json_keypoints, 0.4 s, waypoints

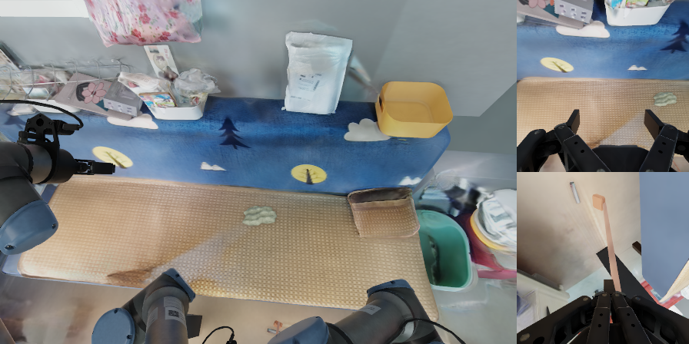R -63 -10 375, 16 -64 -75, 84 -31 45, 0. L 373 470 952, 47 1 -88, 1 -100 -1, 88. Camera 79 -2 1510, 48 8 -87, 9 -99 -5
{"right": {"points": [-82.3, 66.6, 465.3, -71.2, -7.1, 370.8, -54.1, -13.4, 379.9]}, "left": {"points": [315.8, 468.8, 1057.8, 373.0, 416.3, 951.6, 372.3, 523.9, 952.6]}}

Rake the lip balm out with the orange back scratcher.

{"right": {"points": [-40.9, 36.9, 586.7, -54.1, -23.3, 483.3, -40.0, -35.5, 490.6]}}
